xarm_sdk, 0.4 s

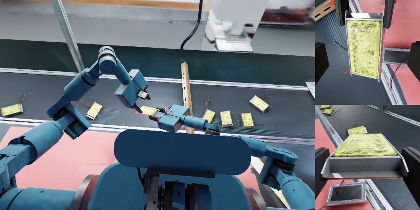R 500 63 208, 44 82 -37, 85 -51 -11, 58. L 507 120 266, 1 -41 -91, -90 39 -19, 72. Camera -63 23 953, 64 3 -77, 7 -100 2
right.set_servo_cartesian([500.4, 63.2, 208.1, -163.5, -67.2, 43.9])
right.set_gripper_position(688)
left.set_servo_cartesian([507.4, 119.7, 266.0, -168.3, -21.4, -117.8])
left.set_gripper_position(848)

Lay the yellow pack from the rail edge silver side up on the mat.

right.set_servo_cartesian([500.1, 63.6, 208.4, -117.3, -35.9, -11.5])
right.set_gripper_position(562)
left.set_servo_cartesian([499.7, 125.9, 274.6, -163.3, -22.4, -117.8])
left.set_gripper_position(850)
